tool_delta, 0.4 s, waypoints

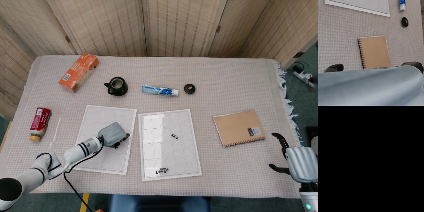R 402 679 132, -43 77 48, 3 -52 86, 103, tips -17 69 145, -20 159 147, -29 79 93, -42 84 75, -56 85 63. L -194 867 214, 22 95 -21, 75 -3 66, 16, tips 6 98 114, 25 117 142, 24 81 82, 39 86 72, 57 83 68. Camera 875, -2 91 42, 100 2 0

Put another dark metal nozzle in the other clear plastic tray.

Rm500500500 L502500502500500500496t500500500i500500500
